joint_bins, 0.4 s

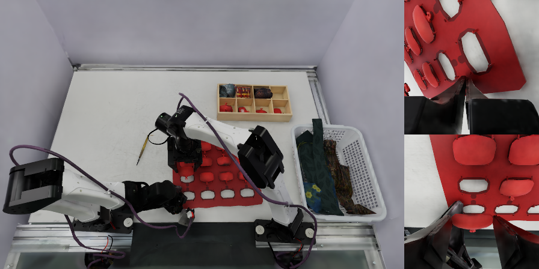R joints 58 123 104 -72 0 50, 183 39 81, -1 0 -100, 13 -99 0, 53. L joints -76 72 15 10 -12 54, 125 60 17, 36 -60 -72, -68 36 -64, 0. Camera -184 -25 944, 51 1 -86, 5 -100 1

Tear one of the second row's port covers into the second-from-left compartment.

123 126 126 128 130 125 128 128 127 130 125 128 128 0
